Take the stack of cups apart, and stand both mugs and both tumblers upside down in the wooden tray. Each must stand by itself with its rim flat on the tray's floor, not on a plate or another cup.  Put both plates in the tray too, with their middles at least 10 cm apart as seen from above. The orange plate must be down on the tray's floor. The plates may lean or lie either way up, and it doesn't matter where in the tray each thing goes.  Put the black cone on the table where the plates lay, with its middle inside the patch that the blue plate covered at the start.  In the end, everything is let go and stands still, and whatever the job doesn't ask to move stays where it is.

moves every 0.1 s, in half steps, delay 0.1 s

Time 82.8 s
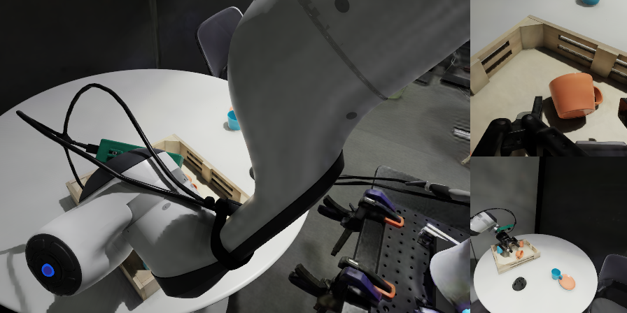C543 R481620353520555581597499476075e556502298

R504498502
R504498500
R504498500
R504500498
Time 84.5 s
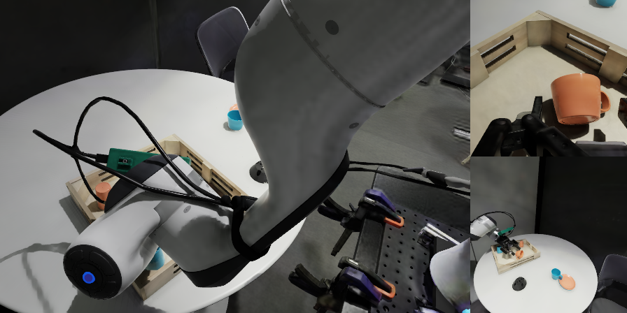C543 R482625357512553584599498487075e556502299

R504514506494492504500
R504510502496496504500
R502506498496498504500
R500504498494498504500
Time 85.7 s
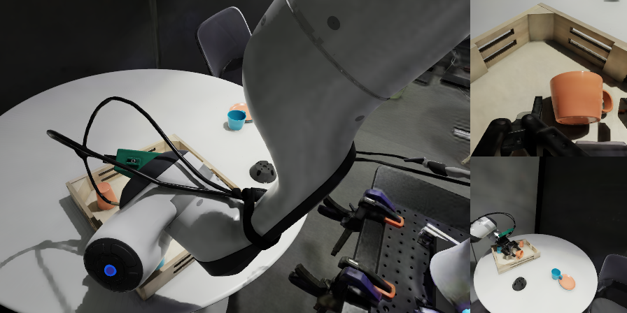C543 R483627358508556582600499491075e557500300

hold
hold
R498500500502498500460
R498500500502498500460
R498502498502500500460
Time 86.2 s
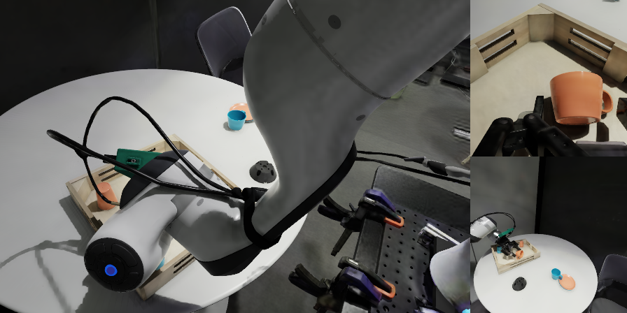C543 R483627358508556583600499491068e557500300

R500502498500500500460
R498502498500500500460
R498502498500500500460
R498502498500500500460
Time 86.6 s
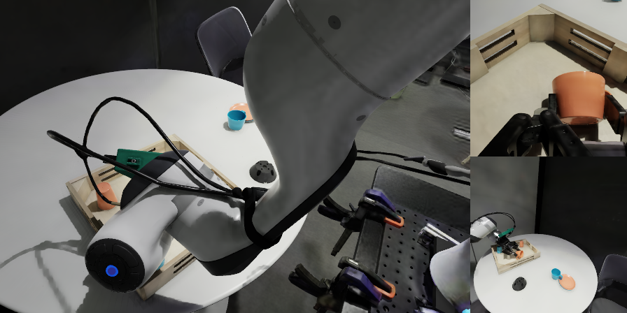C543 R483627358508556583600499491049e557500300

R498502498500500500460
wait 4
R494476494490502502490
R490448490480504505490
R487446483466508511490
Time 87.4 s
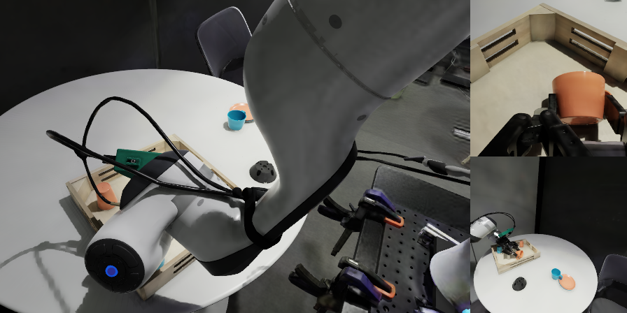C543 R482626358507557582600500491049e558499300

R489448482453510512490
R495462482447512512490
R497476482445512512490
R497486478443510512490
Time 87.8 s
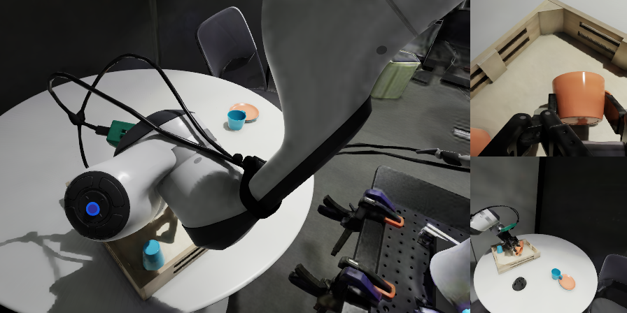C543 R478620355505572569599506486049e562493305

R495490474443510514490
R495492472445510514490
R493490472445508514490
R491492472445508514490
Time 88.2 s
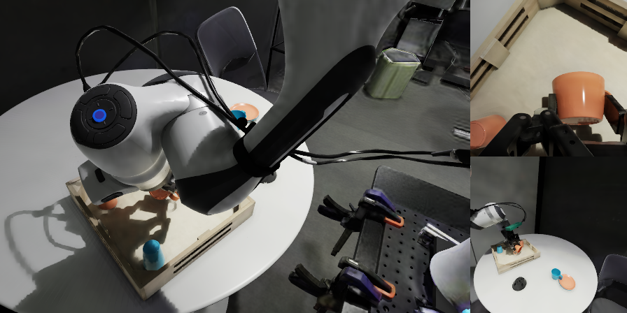C543 R475620352502588547597510478049e566489314

R491492472445508516490
R489492472445508516490
R489492472447506516490
R487492471447506516490
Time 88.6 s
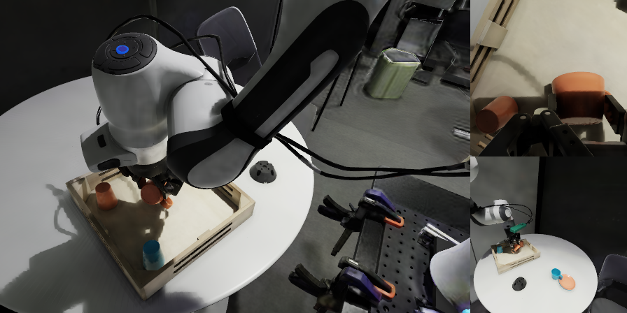C543 R472619348496598522595511469049e569487322

R485494471447506518490
R481496469447506518490
R477502471447508518490
R473508469445508518490
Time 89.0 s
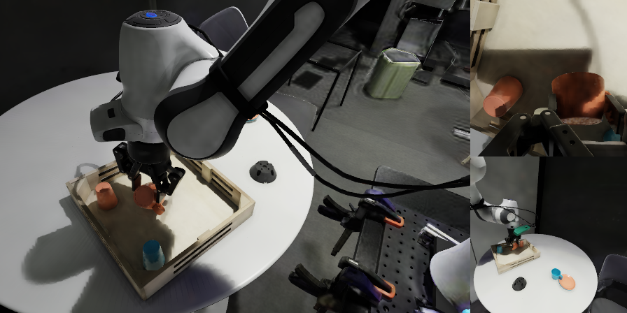C543 R469618344488599497592510462049e572487332

R471510469445508520490
R465512471445506522490
R461510472445508522490
R457510474445508524490
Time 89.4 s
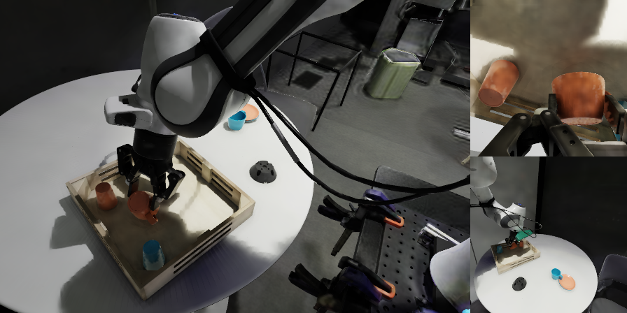C543 R468619340480594472589506455049e575491343

R453510476445508524490
R459518482449508522490
R462522488455506520490
R468522491461506518490
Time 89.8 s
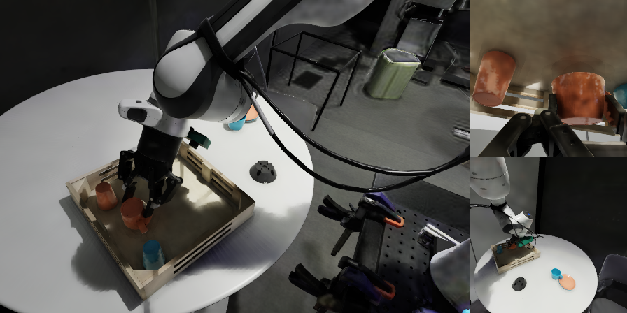C543 R465622337471583452586501449049e578500355

R472516491467504517490
R474512493477502513490
R476508495486500511490
R478506497490498510490
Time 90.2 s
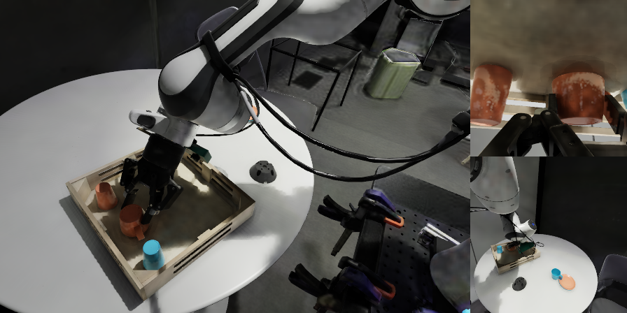C543 R464627336465575443584498446049e579508363

R480504497492498508490
R484500499494498508490
R488500501494498506490
R490500502496498506490
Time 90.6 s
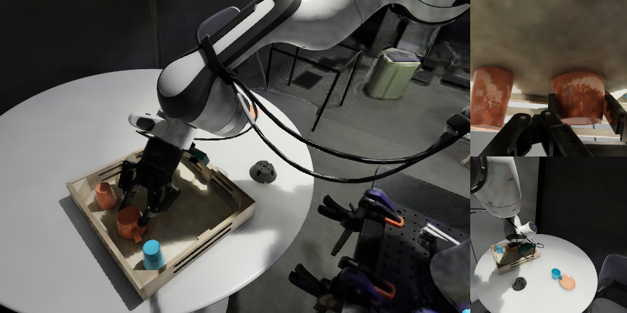C543 R462628335464573442584498446049e579511364

R490500502496498506490
R492500502496498506490
R490500502496498506490
R492500502496498504490
R494500502
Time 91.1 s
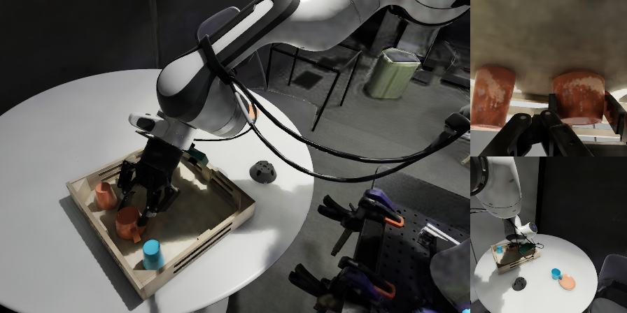C543 R462628335463572441585499447049e579511364

hold
hold
R504498498
R504498498
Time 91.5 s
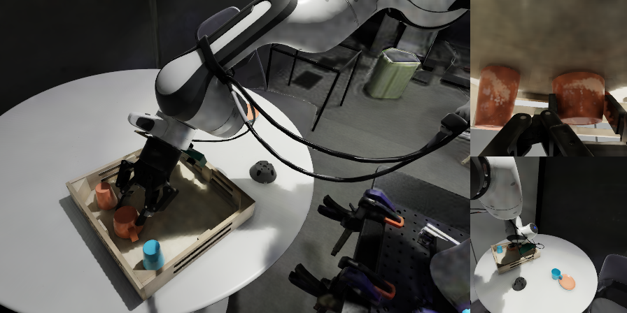C543 R461628336463571441585500447049e579513365

R504498498
R504498498
R504498498
hold
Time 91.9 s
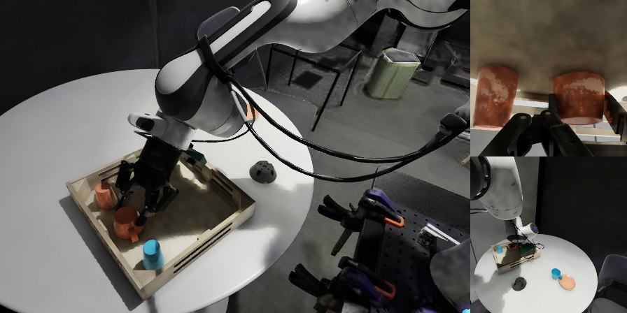C543 R461628335463571440585499447049e579513365

hold
hold
R502498500500500500516
R502498500500500500516
R502498502500500500516
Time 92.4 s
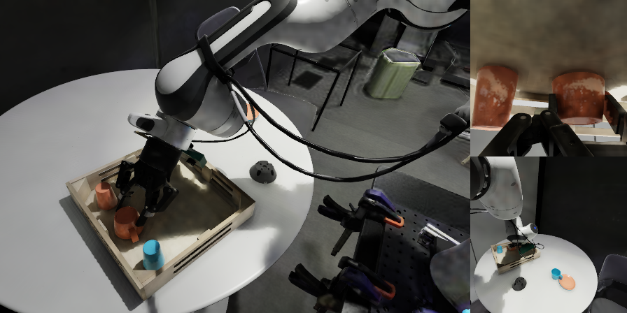C543 R461628335463571440585499447051e579513365

R502498502500500500511
hold
hold
hold
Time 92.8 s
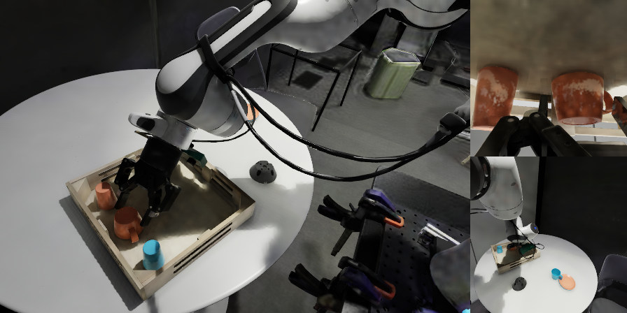C543 R461628336463571440585499447065e579512365

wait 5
R508456508
R513412519
R530390541512496499515
R550388560524494493515
R567420573537490488512
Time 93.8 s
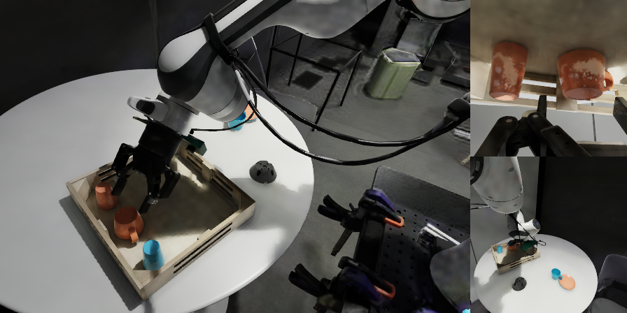C543 R461618339462570440586501448072e582507364

R577452575547488484500
R566482555539492486500
R566496557541490486500
R565502563545488484500
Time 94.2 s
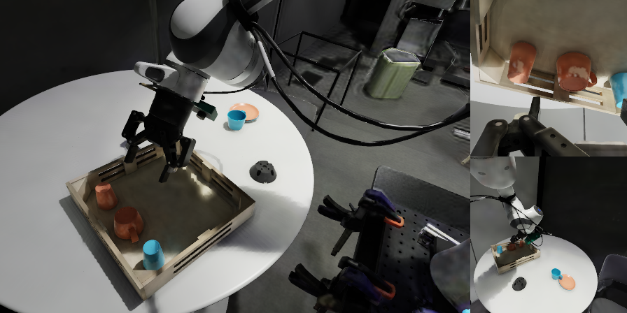C543 R468608349467580450588507454079e587494358

R550504552537492488500
R550498558541492488500
R553494566547490488500
R544496554538494490500
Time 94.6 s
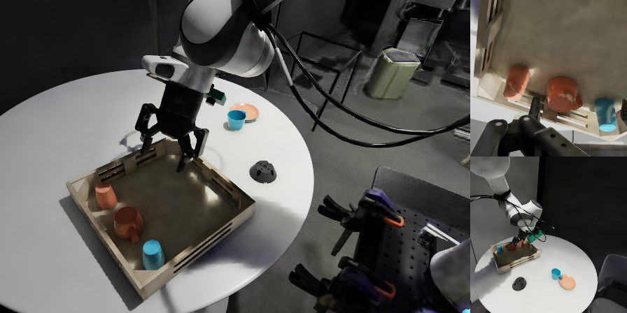C543 R476608357474589462592510461079e589488353

R546492560542494490500
R549492566546492490500
R538494556538494494500
R540494560540492496500
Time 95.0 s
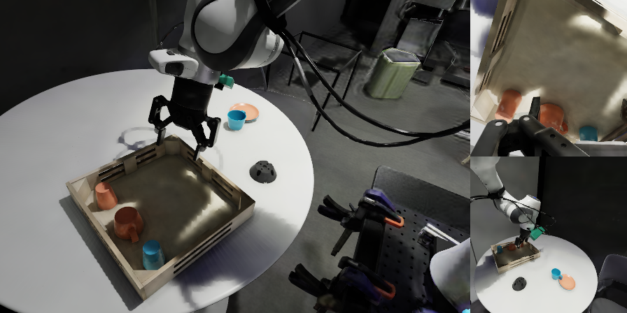C543 R483607366481596477594511469079e590483348

R543494566544490496500
R534496555538494496500
R538496558540492496500
R539494562544490498500
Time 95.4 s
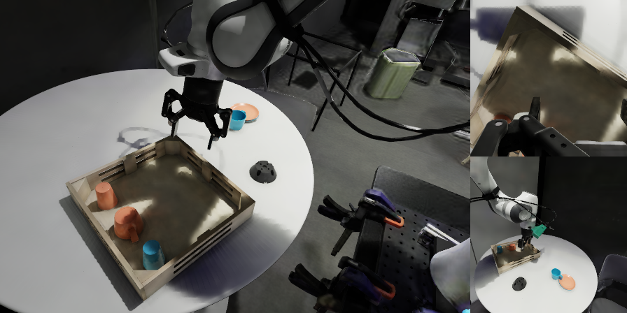C543 R489607375486599493596512476079e591479343

R532494551538492500500
R536496554538492500500
R540496558542490498500
R530496547536490500500
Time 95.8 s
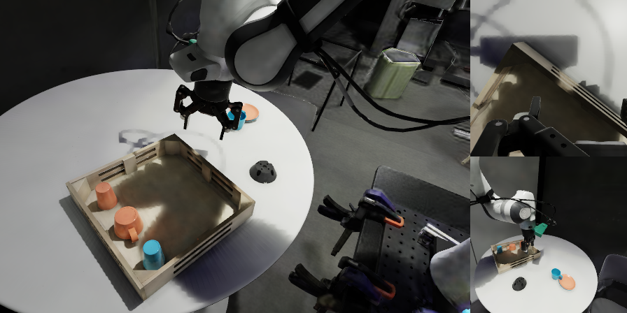C543 R496607384490599510598512484079e591477339

R532498549536488500500
R534498553538488500500
R528498543532490501500
R530502545534488501500
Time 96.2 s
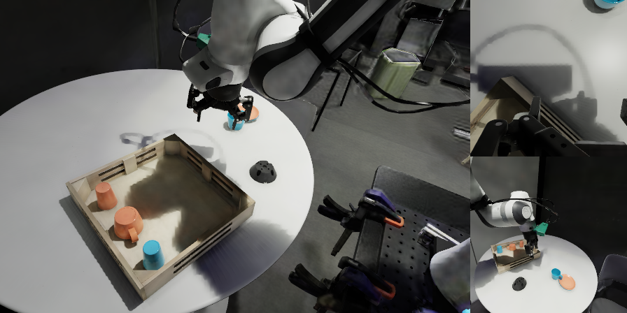C543 R503607395493596528599510491079e591476337

R532504547536486501500
R526504539530486501500
R528508539530486501500
R530508543532484501500
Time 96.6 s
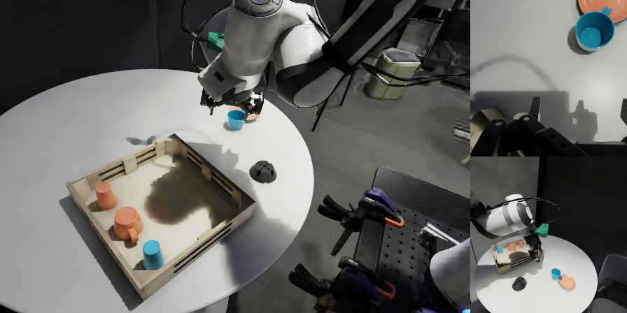C543 R510607405495590544600507498079e591475336

R523508535528486501500
R522518537528484501500
R518524537528484501500
R513530533526484501500
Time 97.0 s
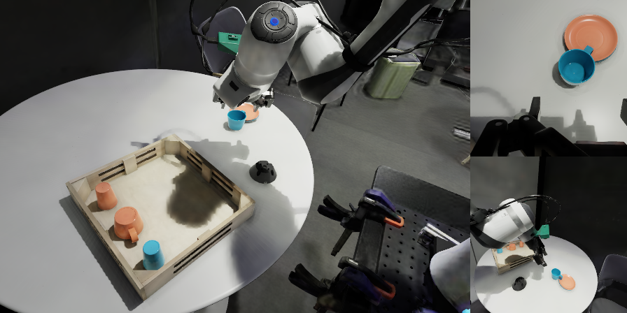C543 R517606414494581559600503505079e590476335

R501542526520486501500
R489548520516488501500
R479550517514490501500
R475548515512490500500
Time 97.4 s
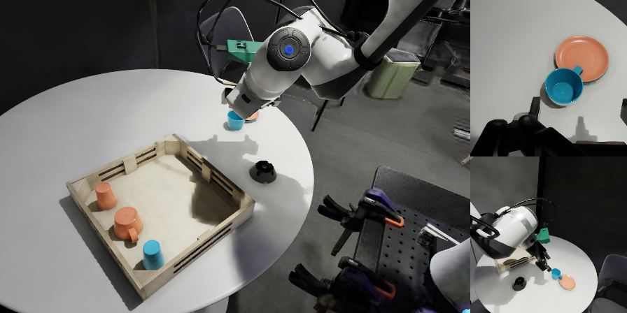C543 R522609420492573568599501510079e588477336

R474546511510492500500
R476542509508492500500
R478540507506492500500
R478538505506492500500
